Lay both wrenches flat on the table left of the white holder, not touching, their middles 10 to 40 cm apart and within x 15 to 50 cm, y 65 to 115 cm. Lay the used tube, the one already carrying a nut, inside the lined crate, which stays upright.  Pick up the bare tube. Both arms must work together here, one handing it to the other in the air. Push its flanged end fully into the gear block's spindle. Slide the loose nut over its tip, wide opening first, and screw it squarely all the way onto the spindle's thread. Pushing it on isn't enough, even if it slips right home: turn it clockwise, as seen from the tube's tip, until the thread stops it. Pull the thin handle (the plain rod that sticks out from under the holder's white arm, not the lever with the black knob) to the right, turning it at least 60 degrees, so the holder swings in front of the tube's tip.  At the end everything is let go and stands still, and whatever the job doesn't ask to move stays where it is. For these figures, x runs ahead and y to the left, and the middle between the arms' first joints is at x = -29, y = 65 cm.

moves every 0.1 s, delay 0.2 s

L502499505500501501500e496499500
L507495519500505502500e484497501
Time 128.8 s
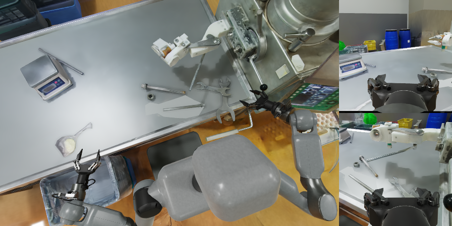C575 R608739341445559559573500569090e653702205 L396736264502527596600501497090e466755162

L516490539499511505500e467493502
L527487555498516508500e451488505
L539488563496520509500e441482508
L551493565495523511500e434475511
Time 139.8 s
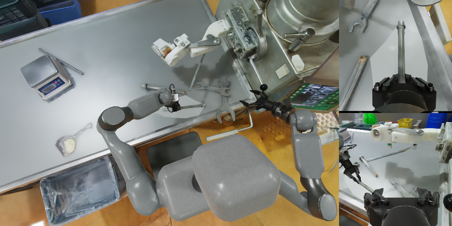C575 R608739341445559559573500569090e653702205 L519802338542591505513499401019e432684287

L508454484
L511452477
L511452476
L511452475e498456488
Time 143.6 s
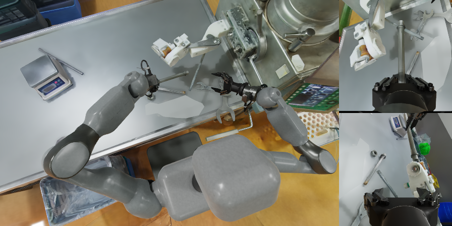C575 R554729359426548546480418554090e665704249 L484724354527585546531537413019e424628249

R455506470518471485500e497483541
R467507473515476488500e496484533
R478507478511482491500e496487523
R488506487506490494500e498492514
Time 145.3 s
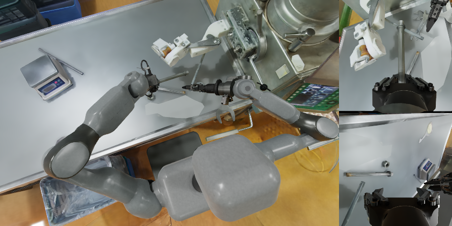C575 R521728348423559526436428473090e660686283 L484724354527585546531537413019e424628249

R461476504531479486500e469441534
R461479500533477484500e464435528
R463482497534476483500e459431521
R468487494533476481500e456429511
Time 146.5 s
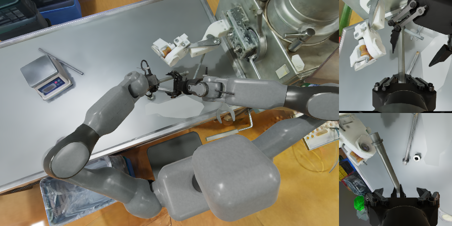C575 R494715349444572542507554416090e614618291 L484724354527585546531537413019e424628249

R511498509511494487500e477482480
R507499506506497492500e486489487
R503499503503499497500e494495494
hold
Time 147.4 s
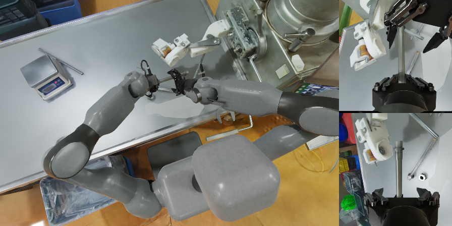C575 R498714352454574550526564428090e604609282 L484724354527585546531537413019e424628249

R500500500500500500464 L502492493e510486493
R500500500500500500484 L503493494e513484493
R500500500500500500495 L501495495500500502490
L502496495
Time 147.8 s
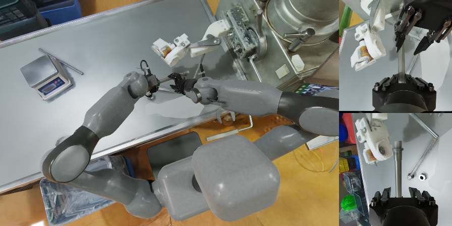C575 R498714352454574550526564428048e604609282 L485721353528584546532537413019e425626247

L503496494
L503496495e510490495
L503496495e512488495
L500497496
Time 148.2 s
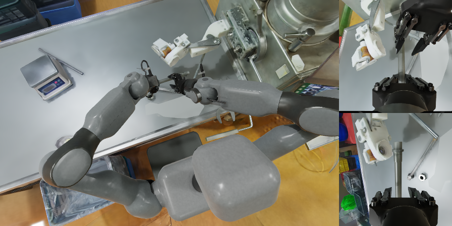C575 R498714352454574550526564428046e604609282 L486719351527585546532537413019e428622245

L500498497
L502498497
L502498496e509492497
L502498496499501501490e510491497
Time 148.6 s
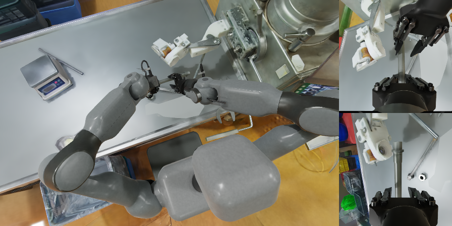C575 R498714352454574550526564428046e604609282 L485717350527585546531538413019e431619243

L501498496
L501497497
L501497497
L501497496
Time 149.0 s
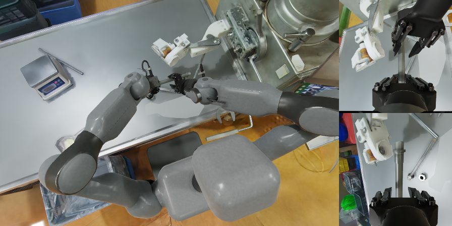C575 R498714352454574550526564428046e604609282 L486716349526585545530537412019e433617242

L502497496e508493495
L502498497e509493496
hold
hold
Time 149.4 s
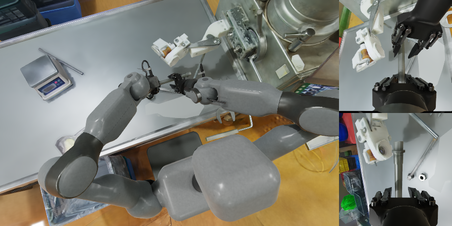C575 R498714352454574550526564428046e604609282 L487714348527585545530537412019e434616240

R500500500500500500460
R500500500500500500460
R500500500500500500465
R500501499500500500482
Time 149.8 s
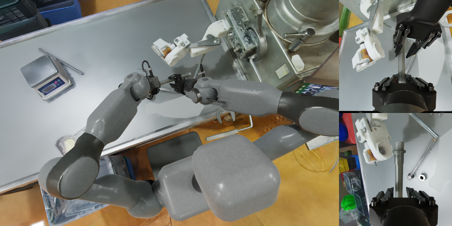C575 R498714352454574550526564428027e604609282 L487715347526585545530537412019e435615240

R500501499500500500482
R500500499500500500482
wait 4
L499500501500500500535
L499500501500500500535
L500500500500500500530
R499498503 L500501499500500500511
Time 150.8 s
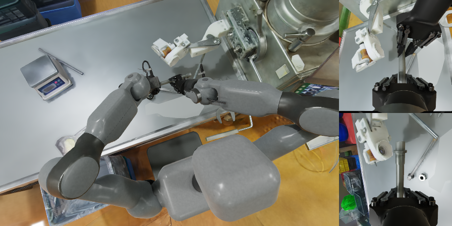C575 R499715352454574549526564428019e604609282 L487715348526585545530537412033e435615240

R499498503
R499498502
hold
hold
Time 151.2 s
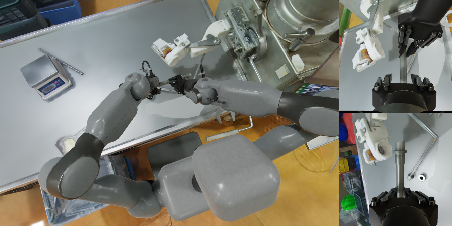C575 R498714352454574550526564428019e604609282 L487715348526585545530537412053e435615239

L490484489500500500508
L481468479500500500508
L476458478501499500514
L476460477500500500510
L485476487501500500506
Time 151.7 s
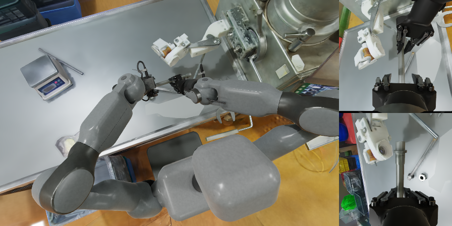C575 R498714352454574550526564428019e604609282 L481705341526585545530537412063e433614231

L495490498
hold
hold
hold
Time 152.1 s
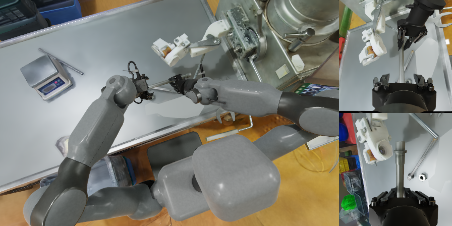C575 R498714352454574550526564428019e604609282 L477699337526585545530537412069e431613223

R500498504500499501490e502502502
R499491516499498504490e510507508
R502483534499498507490e522515516
R511479553499498510490e532524522
R526483566499498510490e540532525
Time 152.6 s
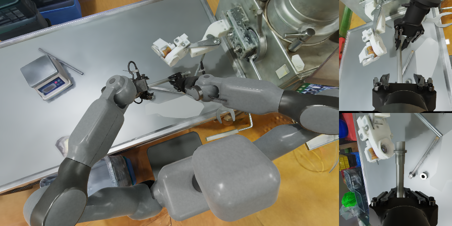C575 R497712356451572548526565429019e607611284 L477699337526585545530537412069e431613223

R549495575499500508490e545540525
R571512577498501505490e547546522
R591533571497502501490e547550518
R604551561495503497490e544551513
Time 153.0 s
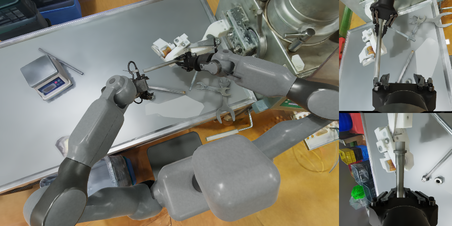C575 R513708384441567545524568430019e623626293 L477699337526585545530537412069e431613223

R607563544494503494490e538549508
R600565528494504493490e531542503
R581557513493503494490e524533500
R550538503495502497490e515522500
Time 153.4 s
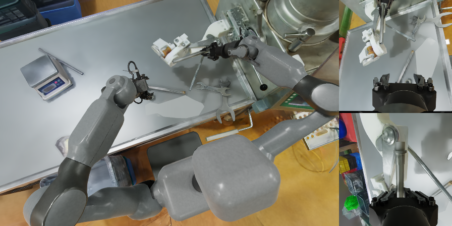C575 R553730404448574542528561426019e637642298 L477699337526585545530537412069e431613222

R521516501e507510499
R504504499
hold
hold
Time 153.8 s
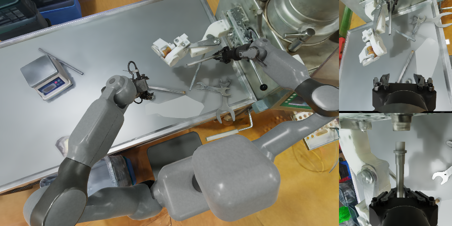C575 R566739405451578540528557423019e642649298 L477699337526585545530537412069e431613222

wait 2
R505499499
R511497500
R515496502500500501490
R513497503
R511500503
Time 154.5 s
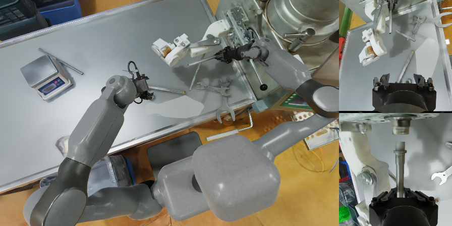C575 R569738405450577539529557423019e643649297 L477699337526585545530537412069e431613222

R507497501
R504494498
R503493498
R503493497
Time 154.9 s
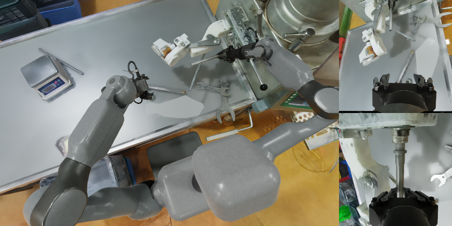C575 R571737405450577539528557423019e644650296 L477699337526585545530537412069e431613222

R504493497
R503492496
R503497500500501499490
R503502504
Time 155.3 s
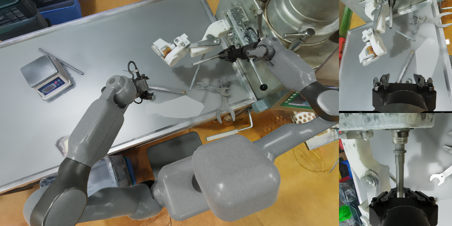C575 R573735404450577539528557423019e645650294 L477699337526585545530537412069e431613222

R503504505501501498490
R504505505501502498490
R505505505501502497490
R506505505501501497490
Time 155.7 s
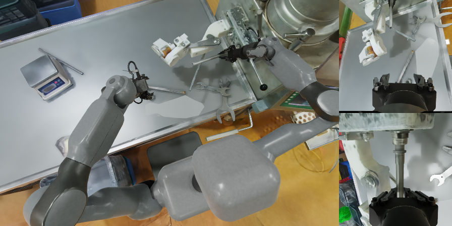C575 R573735404451577540528557423019e645650294 L477699337526585545530537412069e431613222

R506505506501501497490
R505503504
R505502504
R506503505501502498490
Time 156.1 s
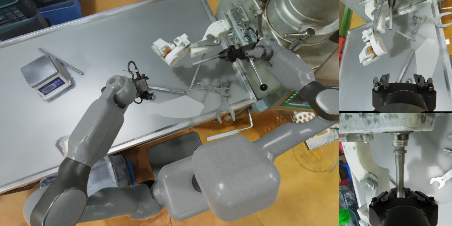C575 R574737405453578541529557423019e644649295 L477699337526585545530537412069e431613222

R506504506501502498490
R506504505501502498490
R506504505
R507503504
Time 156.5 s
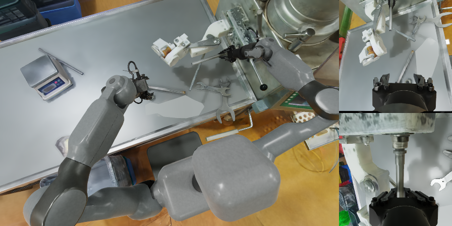C575 R574738406454578542528558423019e644649295 L477699337526585545530537412069e431613222

R509501504
R510501504
R508500503
R508500504
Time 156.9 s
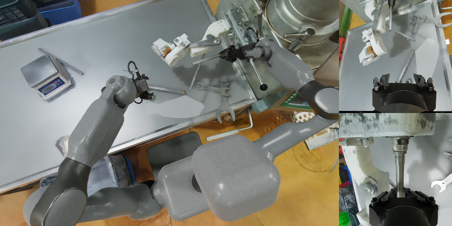C575 R575739407455578542529558424019e644649296 L477699337526585545530537412069e431613222

R507501504
R507501504
R507501504
R507501504
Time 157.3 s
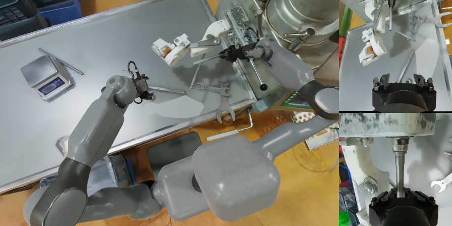C575 R575739407454578542529558424019e644649296 L477699337526585545530537412069e431613222

R507500504
R507500504
R507500504
R505501503500501498527
R503501502500501498527
R512483491500501499540
R519466479500500499528
R514471488501501501518
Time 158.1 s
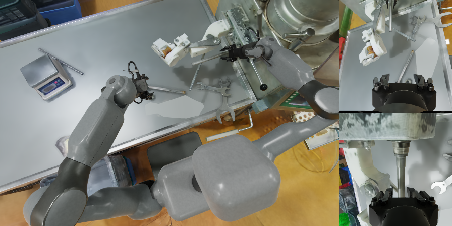C575 R577738407456579543529557423043e644649295 L477699337526585545530537412069e431613222

R503487497501500501506
R500502497
R500503498
R501503498
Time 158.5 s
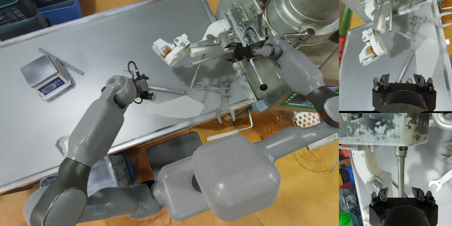C575 R581729404456579543528558424066e648649288 L477699337526585545530537412069e431613222

R501503498
R500502499
hold
hold
R497497501500501500500e498496500
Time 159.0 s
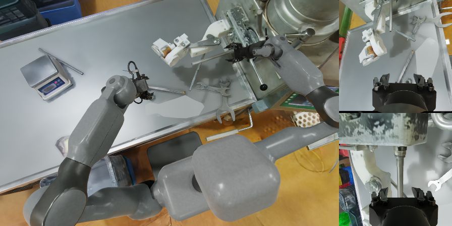C575 R581730403456579543529557423066e648649289 L477699337526585545530537412069e431613222

R489489504501503498500e490485503
R477480507502506496500e477469506
R464475506502507493500e463456509
R455478502502508490500e450449511
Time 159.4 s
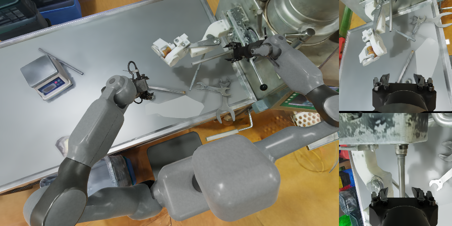C575 R577726405460579546524558422066e643643290 L477699337526585545530537412069e431613222

R448485497502508487500e438447512
R447496488502508484500e428450511
R450506480502507482500e422456509
R457516472501506480500e420465507
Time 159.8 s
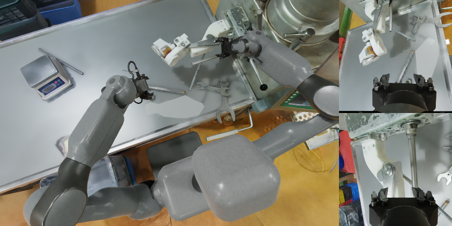C575 R559720405479582553520556420066e622625293 L477699337526585545530537412069e431613222

R466521469501505480500e423474505
R475522470501504482500e432483503
R484518474501502485500e447490501
R491511483500501490500e466495500
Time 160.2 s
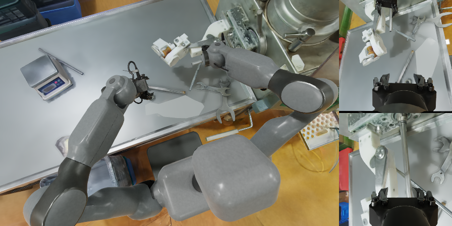C575 R547726393506583555525552418066e597614295 L477699337526585545530537412069e431613222

R496505493500500496500e485498500
hold
hold
hold
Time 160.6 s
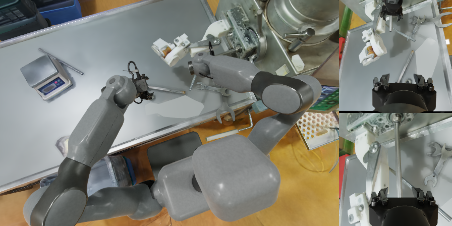C575 R544729389513582555529550418066e586612295 L477699337526585545530537412069e431613223

hold
L499503503499499500500e500501504
L497512510498498498500e498503514
L494525520496496496500e496508528
L490540527494494495500e494514540
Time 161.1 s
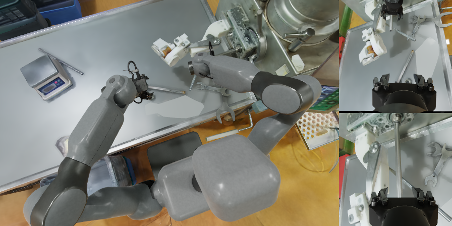C575 R545729389513582555529550418066e586612295 L477700338526585545531537412069e431614225

L486554532493492494500e492521550
L484567534492491494500e491529556
L483579532490490494500e491537559
L483589528489489494500e493544559
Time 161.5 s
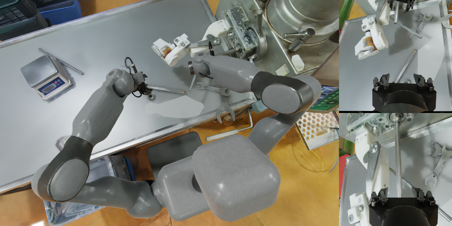C575 R545729389513582555529550418066e586612295 L472720351529587540543525413069e427623243

L482595521490489496500e494550555
L484597513490490497500e496553549
L487594505490490497500e498554543
L489587500491491498500e499552535
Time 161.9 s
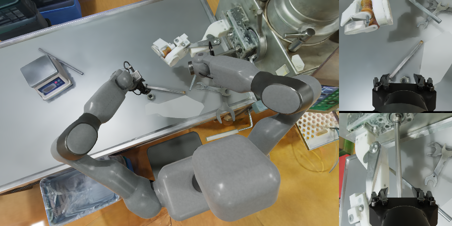C575 R545729389513582555529550418066e586612295 L466752359530589533556512418069e425638262

L491575495493493499500e500545526
L494557494495495500500e501535518
L497534496497498500500e502521511
L499513499e502509505
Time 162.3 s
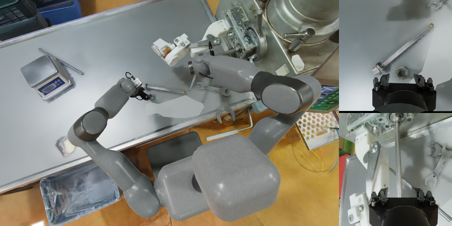C575 R545729389513582555529550418066e586612295 L462784358529592526565501424069e424656275

L500502502
hold
hold
hold
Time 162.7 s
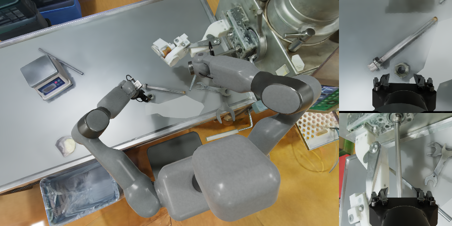C575 R545729389513582555529550418066e586612295 L461790357529592525566500425069e424661277

hold
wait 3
L502506501500503501500
L504511502499506501500
L505514502499507500500
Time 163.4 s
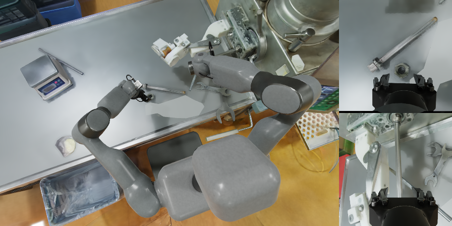C575 R545729389513582555529550418066e586612295 L462791358529592525565500424069e425662278

L502512503500506500500
L502512503
L503513504
L504513504e498515503
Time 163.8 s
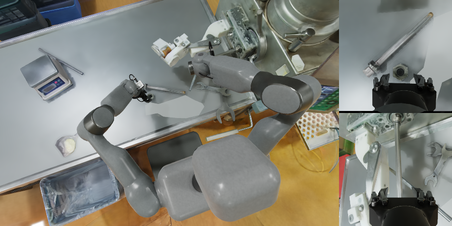C575 R545729389513582555529550418066e586612295 L464795358531593521558499419069e427665281

L505513504e497516502
L505512504
L503512504
L503507503500500501460
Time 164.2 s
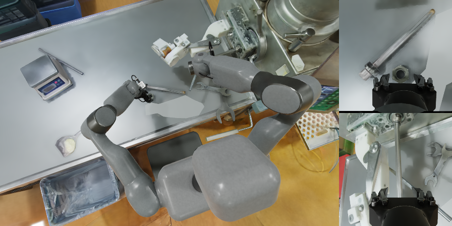C575 R545729389513582555529550418066e586612295 L466801359531593521558499419069e428670282

L502502502501500500460
L500499502501500500460
L500499500500500500460
L500499500500500500460
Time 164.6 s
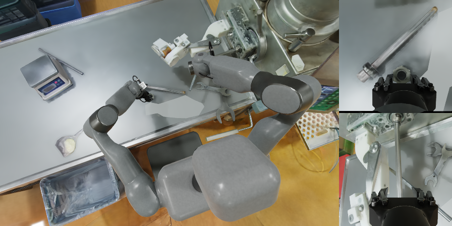C575 R545729389513582555529550418066e586612295 L466804360530593521558500419046e428672283

L500499500500500500460
L500484500
L499469499
L497454497
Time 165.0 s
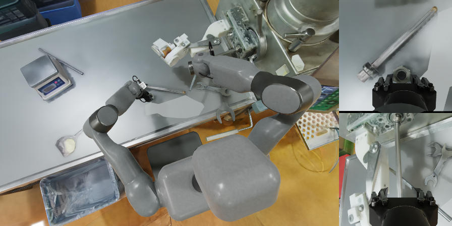C575 R545729389513582555529550418066e586612295 L466802359530593521558499418046e427670282

L495449490e485466477
L494446486e485464473
L495446485
L495446484
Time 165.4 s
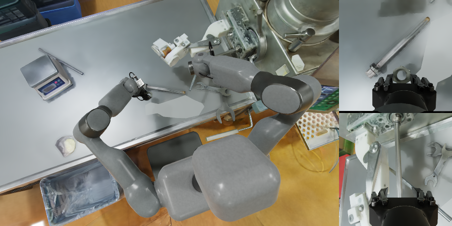C575 R545729389513582555529550418066e586612295 L464786357530593521558500419046e424660276

L493447483
L492447483
L492447484e504461471
L495468491e507474483
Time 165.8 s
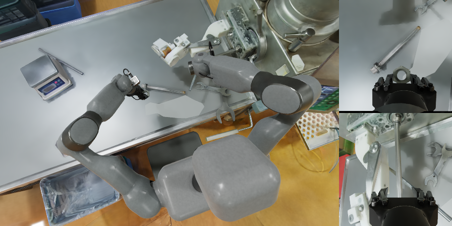C575 R545729389513582555529550418066e586612295 L461761350531593521558499419046e421645264

L497489498
L500502497
hold
hold
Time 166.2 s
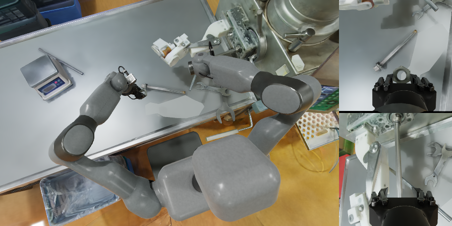C575 R545729389513582555529550418066e586612295 L460753348530593522558500419046e422638259

L507501502500500498490e500503502
L525504506500499493490e498510507
L549507511500498487490e496521514
L571507514500497480490e494531520
